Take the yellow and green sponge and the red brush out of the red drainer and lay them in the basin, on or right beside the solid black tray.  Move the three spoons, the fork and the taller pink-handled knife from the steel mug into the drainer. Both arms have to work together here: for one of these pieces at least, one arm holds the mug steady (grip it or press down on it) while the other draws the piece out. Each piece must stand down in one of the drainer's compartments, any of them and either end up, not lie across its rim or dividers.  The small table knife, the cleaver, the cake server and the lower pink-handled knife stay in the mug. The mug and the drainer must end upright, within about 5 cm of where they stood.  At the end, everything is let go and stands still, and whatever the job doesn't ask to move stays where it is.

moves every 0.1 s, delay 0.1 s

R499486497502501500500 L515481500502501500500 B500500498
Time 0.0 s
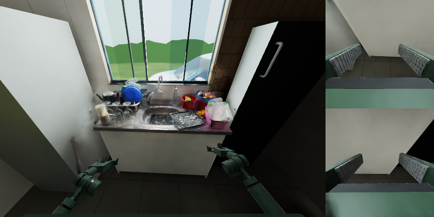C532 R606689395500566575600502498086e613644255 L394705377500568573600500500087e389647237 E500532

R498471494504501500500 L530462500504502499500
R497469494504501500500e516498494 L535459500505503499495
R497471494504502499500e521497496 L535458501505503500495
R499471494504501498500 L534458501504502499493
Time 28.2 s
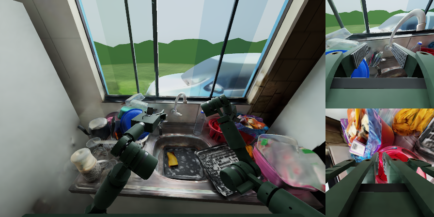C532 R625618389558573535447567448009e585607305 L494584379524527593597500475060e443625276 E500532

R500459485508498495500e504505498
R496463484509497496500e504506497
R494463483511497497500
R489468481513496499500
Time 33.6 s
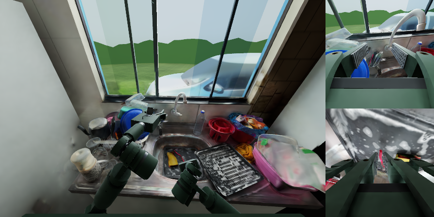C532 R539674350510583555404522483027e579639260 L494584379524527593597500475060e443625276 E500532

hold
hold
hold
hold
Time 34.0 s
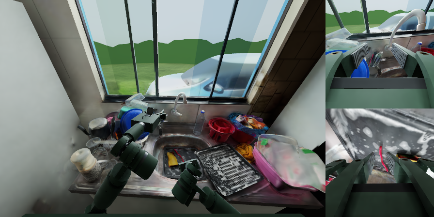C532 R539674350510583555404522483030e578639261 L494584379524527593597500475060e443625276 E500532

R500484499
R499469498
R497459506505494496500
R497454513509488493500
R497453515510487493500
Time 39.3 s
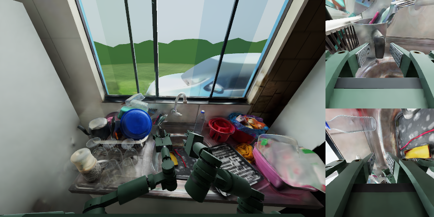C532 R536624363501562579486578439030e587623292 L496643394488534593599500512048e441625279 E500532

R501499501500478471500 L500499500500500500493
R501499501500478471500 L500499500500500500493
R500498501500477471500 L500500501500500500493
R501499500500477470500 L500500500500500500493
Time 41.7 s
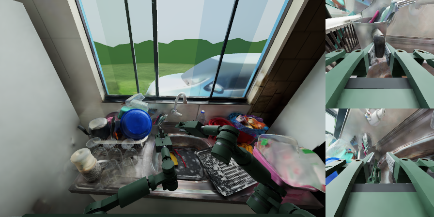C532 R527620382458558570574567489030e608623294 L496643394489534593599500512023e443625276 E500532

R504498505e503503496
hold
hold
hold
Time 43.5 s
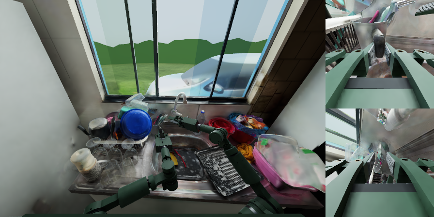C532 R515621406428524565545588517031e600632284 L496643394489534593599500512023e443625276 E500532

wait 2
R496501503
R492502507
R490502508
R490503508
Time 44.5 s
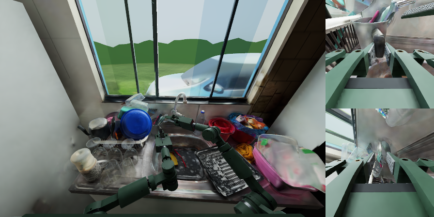C532 R508623412428524565545588516031e596629288 L496643394489534593599500512023e443625276 E500532

R494502505500501499495
R498500501500500500495
R500500500500500500495
R500500500500500500491
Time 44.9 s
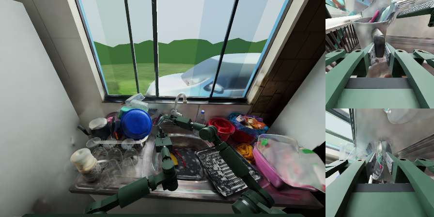C532 R506624413429525566546588516026e594628289 L496643394489534593599500512023e443625276 E500532

R500500500500500500495
R500500500500500500491
R500500500500500500492
R500500500500500500495
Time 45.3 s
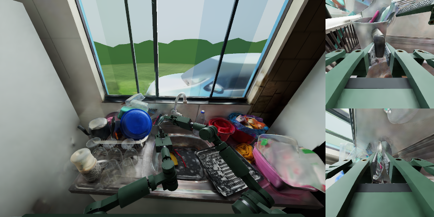C532 R506624413429525566546588516012e594628289 L496643394489534593599500512023e443625276 E500532

R500500500500500500494
R500500500500500500495
R500500500500500500495
R500500500500500500495
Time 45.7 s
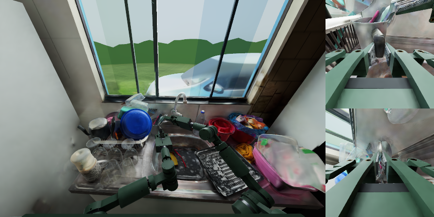C532 R506624413429525566546587516009e594628289 L496643394489534593599500512023e443625276 E500532

R500500500500500500495
R500500500500500500495
R504491503500501503505
R507483506500502506500
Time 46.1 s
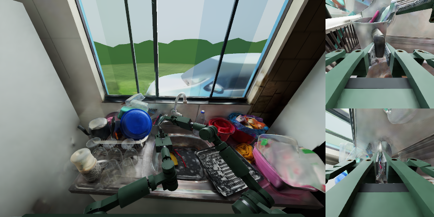C532 R507622414429524566544588516007e594627289 L496643394489534593599500512023e443625276 E500532

R507481507500502506500
R507481507500502505500
R502477497503505499505
R495473486507508493500
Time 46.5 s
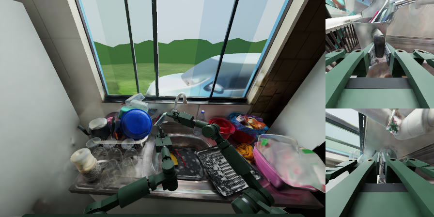C532 R510614416431519569540591515005e593627289 L496643394489534593599500512023e443625276 E500532

R490473480509508490500
R488472478509509489500
R488472479509509489500
R488471478509509489500
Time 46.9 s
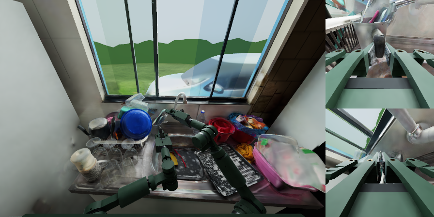C532 R506601407446519582558579520005e580630281 L496643394489534593599500512023e443625276 E500532

R489472478509509489500
R488472478509509489500
R491469475507508489500e489492502
R493468471505506489500e496489512
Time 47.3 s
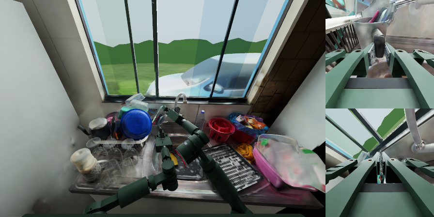C532 R502588396462517591574565519005e568627277 L496643394489534593599500512023e443625276 E500532

R501465468503504489500
R504464464499501490500
R505463463498501490500e489472525
R505462463499501490500e491466530
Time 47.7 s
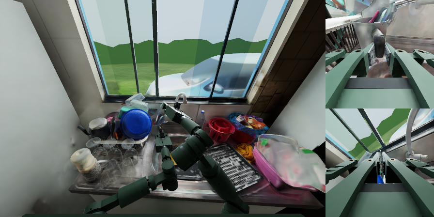C532 R504574381469523592584551515005e564620282 L496643394489534593599500512023e443625276 E500532

R502476480501501494500
R498492496
hold
hold
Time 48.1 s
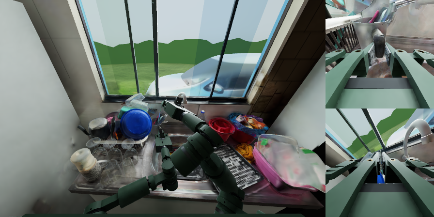C532 R504568376471524593587547515005e563615288 L496643394489534593599500512023e443625276 E500532

hold
R513504500500502497500e503503500
R545516499499508490500e511509499
R575529496498513483500e519516498
R587534489497514480500e523520495
R579531484496513483500e521518495
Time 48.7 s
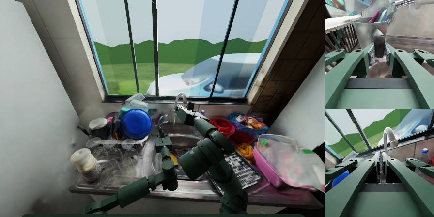C532 R534579373494531595597525498005e568619287 L496643394489534593599500512023e443625276 E500532

R550521487497509490500e514511496
R518508495499503496500e505504499
R503501499
hold
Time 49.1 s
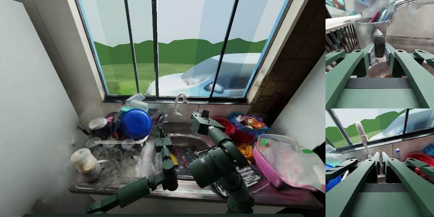C532 R547584370504534594598516490005e574623286 L496643394489534593599500512023e443625276 E500532

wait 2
R507501508499501498500e503498504
R526503529498505495500e513494515
R553504552496510492500e525488526
R578503565493513491500e533481533
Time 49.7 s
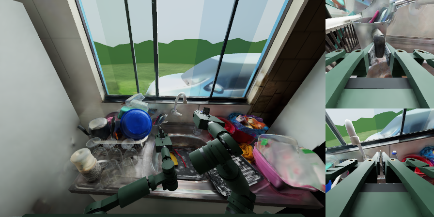C532 R559586383514537592598508482005e579619292 L496643394489534593599500512023e443625276 E500532

R596500568492514494500e539476535
R603497561492513499500e540473532
R598496548493511502500e537472527
R577496532495509504500e529477519
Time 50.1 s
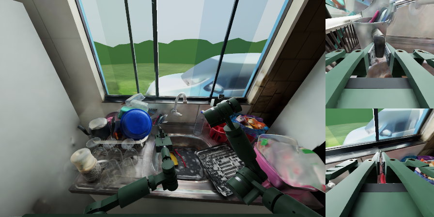C532 R601586410532547582593501463004e593610305 L496643394489534593599500512023e443625276 E500532

R547496517497505504500e517484511
R517498505e506494504
R503500500
hold
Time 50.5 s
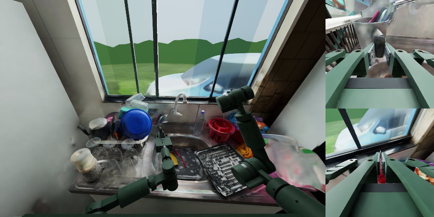C532 R613585414534550580591503459004e600605309 L496643394489534593599500512023e443625276 E500532

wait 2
R500506501
R499511501
R500513500
R500513500
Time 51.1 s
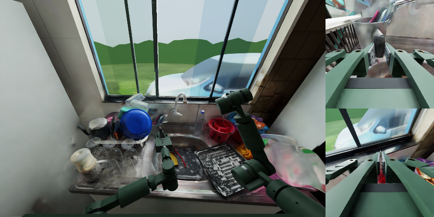C532 R613589414534550580591503460004e600608307 L496643394489534593599500512023e443625276 E500532

R500513500
R500513499
R501513499
R501512499
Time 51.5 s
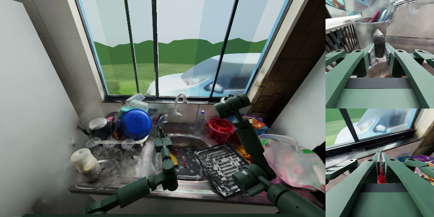C532 R613594414534550580591503459004e600612304 L496643394489534593599500512023e443625276 E500532

R501512498
R501513498
R500513498
R500513497
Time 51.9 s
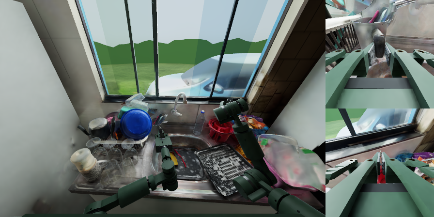C532 R613600413534550580591503459004e601616301 L496643394489534593599500512023e443625276 E500532

R501513497
R501513498e496509492
R501513498e496509492
R500513498
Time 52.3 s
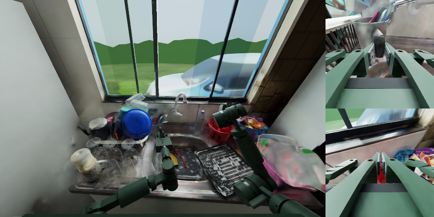C532 R613605412534550580591503459004e600620298 L496643394489534593599500512023e443625276 E500532

R500513498
R500513497
R501512497
R501513498
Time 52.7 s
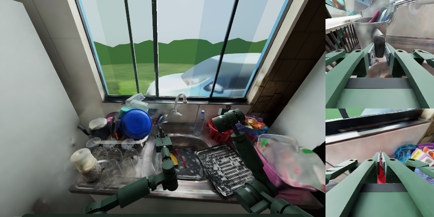C532 R613611411534550580591503459004e600623295 L496643394489534593599500512023e443625276 E500532

R501508499500501500528
R500502499500501500528
R500500500500500500521
R500500500500500500505
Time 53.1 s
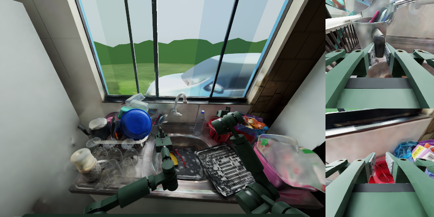C532 R613613411534550580591503459031e601624294 L496643394489534593599500512023e443625276 E500532

hold
hold
hold
R496491492
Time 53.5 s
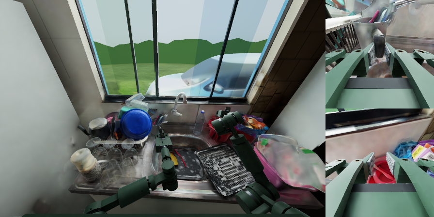C532 R614613411534550579591503459031e600624294 L496643394489534593599500512023e443625276 E500532

R493483484
R488478481501500502500
R484476479502501505500
R478473478504501508495
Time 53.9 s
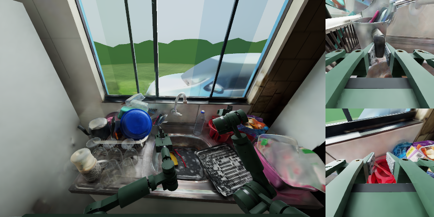C532 R609604402534550580590507458031e596622295 L496643394489534593599500512023e443625276 E500532

R475471476505502510495
R474470475504502511493
R474469475504501511500
R485482487503501506500
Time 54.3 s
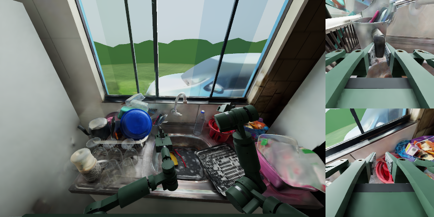C532 R598591391528550582587524456024e588619297 L496643394489534593599500512023e443625276 E500532

R496496499
hold
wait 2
R498500500e501501499
R491501502502500502500e502502498
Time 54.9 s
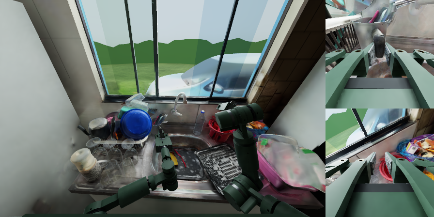C532 R597590390527550582586526456024e586617298 L496643394489534593599500512023e443625276 E500532

R482502505504499505500e503505496
R474504507504499507500e503505496
R467506507505499510500e504505496
R462510506505498511500e505507494
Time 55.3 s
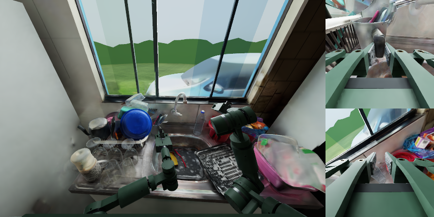C532 R587591393522547586583537459024e587619297 L496643394489534593599500512023e443625276 E500532

R457514504504498512500e505507494
R453517502503498514500e505507494
R452521499501497514500e505507493
R453523496500497514500e505507493
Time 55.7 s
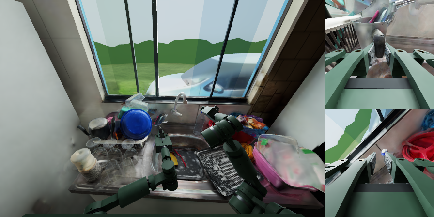C532 R564599394507545589573558464024e590622294 L496643394489534593599500512023e443625276 E500532

R456524494499497513500e505507493
R461524493498497512500e504506494
R468521492498498510500e503505495
R477517493498499507500e502503496
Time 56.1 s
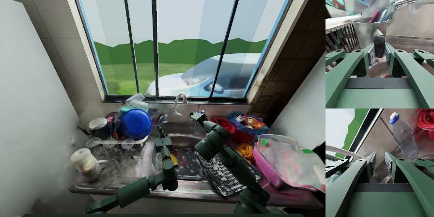C532 R547608391495547588562570466024e591625291 L496643394489534593599500512023e443625276 E500532

R487510496498500504500e501502498
R496503499e500500500
R499500500
hold
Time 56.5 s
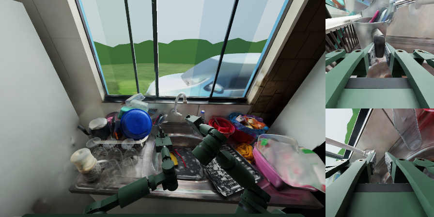C532 R543611390493549587560572464024e592625291 L496643394489534593599500512023e443625276 E500532

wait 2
R497500501501499501500e502501499
R491499503502499504500e505501500
R484498505503500508500e508499502
R476498506503499512500e511498503
R471501506503498514500e514498504
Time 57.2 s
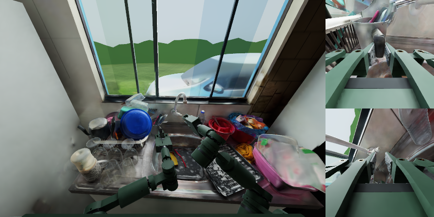C532 R536610392486544589550580468024e595625291 L496643394489534593599500512023e443625276 E500532

R468503505502497515500e516498504
R467507502500497516500e516497504
R468511500499497517500e516497503
R470514498497496516500e516498502
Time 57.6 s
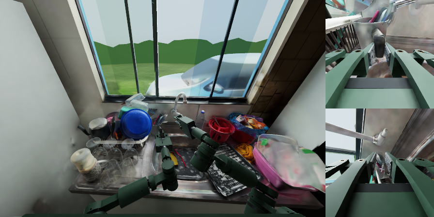C532 R520613393470537588528592471024e602624293 L496643394489534593599500512023e443625276 E500532

R475515496496496514500e514497502
R480514495496497511500e512497502
R486512496496498508500e508498502
R492507498498499505500e505499501
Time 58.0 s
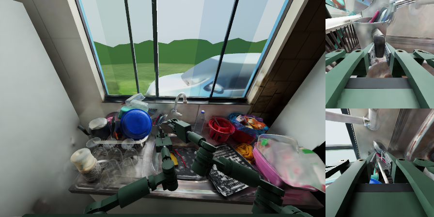C532 R510619391459536584512593466024e607623293 L496643394489534593599500512023e443625276 E500532

R498503499e502499500
hold
hold
hold
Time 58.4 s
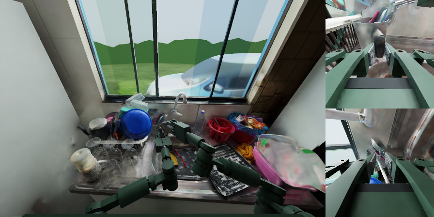C532 R510619391459536584511593466024e607623294 L496643394489534593599500512023e443625276 E500532

hold
R497502505
R495503510
R495503511
R495504511
R495504511
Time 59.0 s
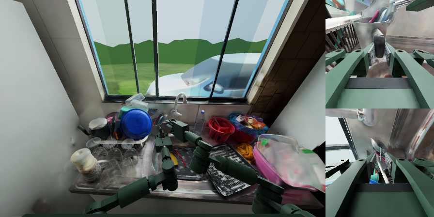C532 R508621396459536584511593466024e606622295 L496643394489534593599500512023e443625276 E500532

R495504511
R494504511
R494504510
R497502505500500500495
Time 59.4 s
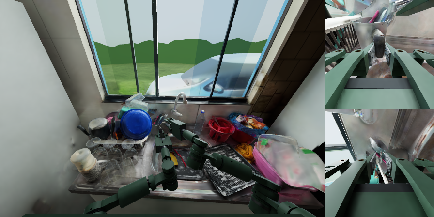C532 R505623401459536584511593466024e604621296 L496643394489534593599500512023e443625276 E500532

R500500501500500500495
R500500500500500500491
R500500500500500500491
R500500500500500500492
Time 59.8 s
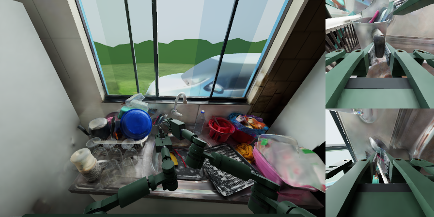C532 R505623401459536584511593466011e603620296 L496643394489534593599500512023e443625276 E500532

R500500500500500500495
R500500500500500500495
R500500500500500500495
hold
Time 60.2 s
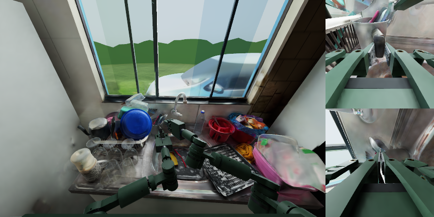C532 R505623401459536584511593466002e603620296 L496643394489534593599500512023e443625276 E500532

hold
hold
R503492497500500500505
R505483493
R505481493
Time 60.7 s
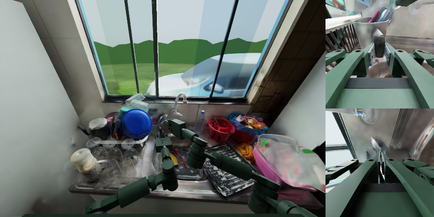C532 R506619399459536584511593466003e604620297 L497643394489535593599500512023e443625276 E500532

R506481493
R506481493
R505480493
R500479493504497495500
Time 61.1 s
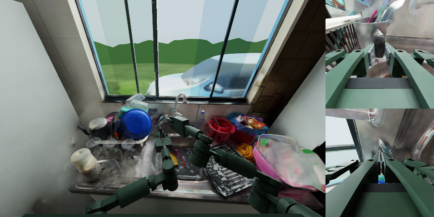C532 R508612396459536584511593466002e605617299 L497643394489535593599500512023e443625276 E500532

R495478494507495489500
R493479495508494488500
R491478494509493488500e494493506
R492478494509494487500e491494504
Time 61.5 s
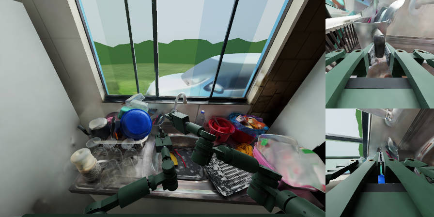C532 R506601394458533584531593479002e605611304 L497643394489535593599500512023e443625276 E500532

R490478493508494487500
R494475487508496488500
R498471482508498490500e485494503
R501468473506500492500e475499500
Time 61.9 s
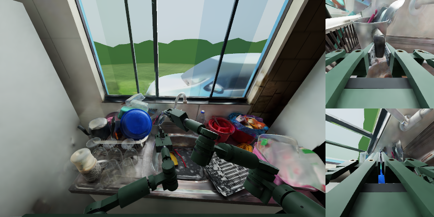C532 R504591388459530586549587493002e600607307 L497643394489535593599500512023e443625276 E500532

R504467466504503493500
R504465464505504493500
R504463463506504493500e462491498
R501479479504502496500e473500495
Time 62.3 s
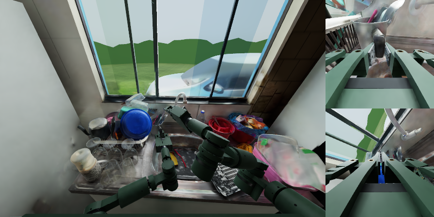C532 R507578375467529590557582495002e591603308 L497643394489535593599500512023e443625276 E500532

R496497494
hold
hold
hold
